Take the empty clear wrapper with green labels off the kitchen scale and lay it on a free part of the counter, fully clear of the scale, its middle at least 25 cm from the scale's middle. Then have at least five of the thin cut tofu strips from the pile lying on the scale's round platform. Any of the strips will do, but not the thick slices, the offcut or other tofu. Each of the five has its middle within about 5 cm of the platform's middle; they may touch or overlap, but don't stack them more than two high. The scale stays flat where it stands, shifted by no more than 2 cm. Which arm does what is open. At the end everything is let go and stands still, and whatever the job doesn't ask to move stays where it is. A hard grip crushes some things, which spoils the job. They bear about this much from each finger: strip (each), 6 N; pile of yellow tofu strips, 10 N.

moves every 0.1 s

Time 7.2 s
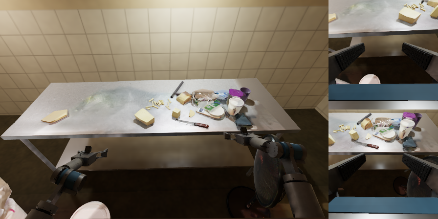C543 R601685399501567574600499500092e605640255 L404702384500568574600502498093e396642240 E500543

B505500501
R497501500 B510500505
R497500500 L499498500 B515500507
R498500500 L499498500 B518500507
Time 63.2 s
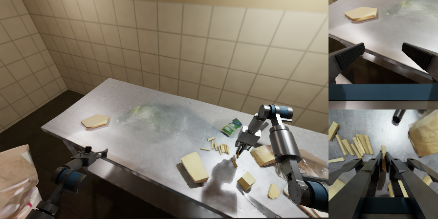C542 R607702376504600507591499458007e599619292 L402700384500568574600502498093e395640240 E500543

R509468492
R506482495
R501497498
hold
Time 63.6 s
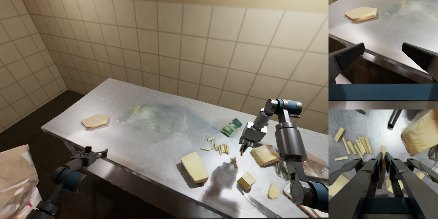C542 R609693375504600508591499458007e600619292 L402700384500568574600502498093e395640240 E500543

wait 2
R510498491500499500500
R520495482500498500500
R531493471500497500500
R539494462499495500500
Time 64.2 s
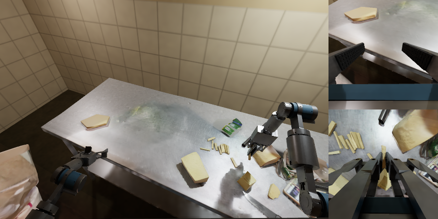C542 R616691368504600508592499462007e605622286 L402700384500568574600502498093e395640240 E500543

R545496457499494500500
R547497455500494500500
R548499454500493500500
R547500455500492500500
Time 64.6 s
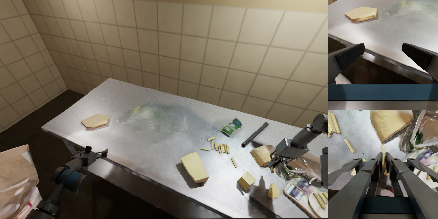C542 R638689347503600508597500474007e621627269 L402700384500568574600502498093e395640240 E500543

R547501455500492500500
R548501455499492500500
R547500455499492500500
R547500455500492500500
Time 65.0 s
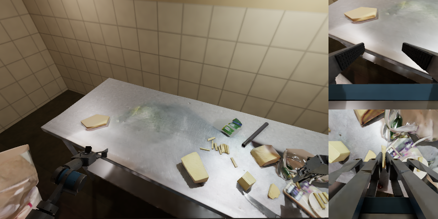C542 R658689327501600508599500487007e634626252 L402700384500568574600502498093e395640240 E500543

R547501455500493499500
R547501455500494499500
R547503455500496500500
R547504454499497500500
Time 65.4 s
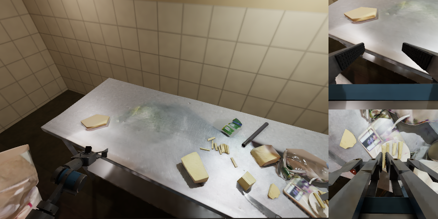C542 R676689311501600508600499496007e643622236 L402700385500568574600502498093e395640240 E500543

R537516463
R528527472
R514525486
R503520496
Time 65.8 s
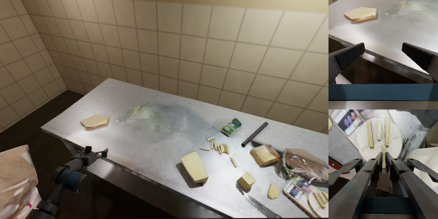C542 R688699299501600508600499497007e645620228 L402700385501568574600502498093e395640240 E500543

R500513500
R500507500
R500503500
hold
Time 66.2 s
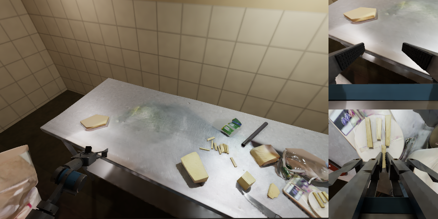C542 R688701299501600508600499497007e644620228 L402700385500568574600502498093e395640240 E500543

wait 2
R500501500500500500507
R500501500500500500507
R500500500
R500499500
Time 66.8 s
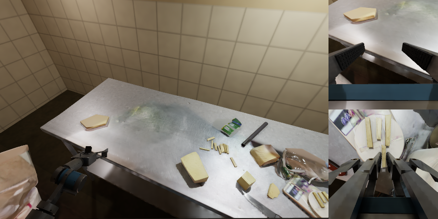C542 R688701299501600508600499497013e644620228 L402700385500568574600502498093e395640240 E500543

R499490500
R498481501
R485476513
R471474523
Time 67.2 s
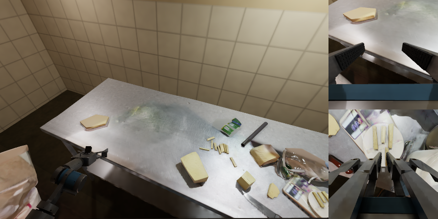C542 R685695301501600507600499496013e645620229 L402700385500568574600502498093e395640240 E500543

R460485531500498500521
R453496537500497500521
R449499541499497500512
R449500540499496500500
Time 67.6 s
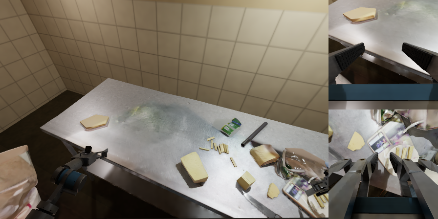C542 R663691318501600506600499500032e639625243 L402700384500568574600502498093e395640240 E500543

R449499541499495500500
R449500540498495500500
R449500541498495500500
R449499541498495500500
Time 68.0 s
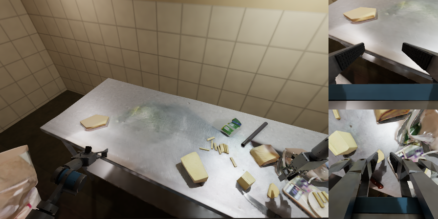C542 R642691335501600503600499507032e629627260 L402700384500568574600502498093e395640240 E500543

R449499540498495500500
R449500540499495500500
R449499540499496500500
R449499540499496500500
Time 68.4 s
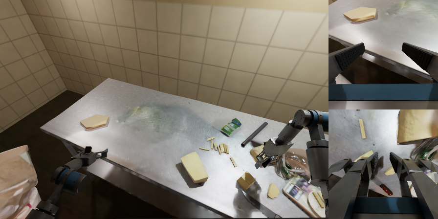C542 R620691352501600500599499514032e617625278 L402700384500568574600502498093e395640240 E500543

R448504541499497500500
R449509539499498500500
R463524527
R477536518
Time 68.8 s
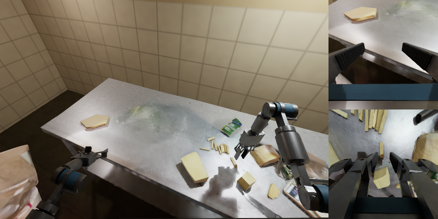C542 R602699366500600499599500517032e605620290 L402700384500568574600502498093e395640240 E500543

R490532508
R497523501
R500511500
R500502500
